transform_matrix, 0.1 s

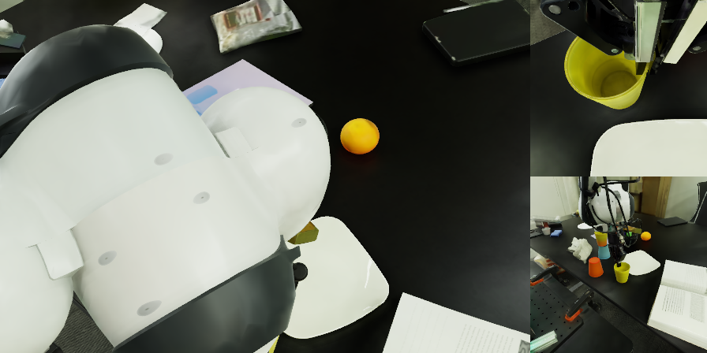R 470 11 75, -5 -14 -99, 33 93 -15, 4. Camera 103 -364 958, 50 45 -74, 67 -74 0
matrix: -0.942 0.331 -0.053 0.470 0.335 0.932 -0.136 0.011 0.004 -0.146 -0.989 0.075; gripper: 0.004

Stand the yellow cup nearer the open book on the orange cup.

matrix: -0.935 0.350 -0.056 0.465 0.355 0.925 -0.137 0.017 0.004 -0.148 -0.989 0.094; gripper: 0.001
